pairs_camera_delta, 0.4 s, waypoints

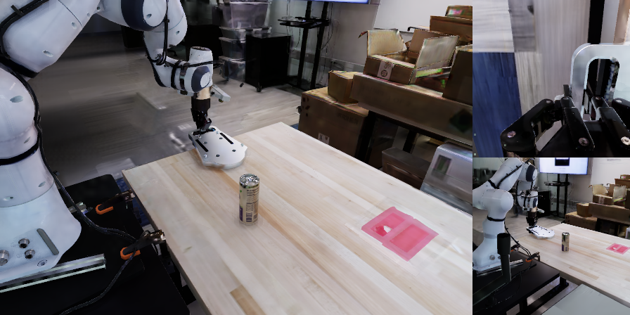R -149 -109 1204, -7 79 60, 55 53 -64, 21. Camera 560, 0 -86 -52

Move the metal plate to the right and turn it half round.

position x=-6 y=-17 z=-16 rotation rx=+1.4 ry=-1.0 rz=+0.8 grip=-20
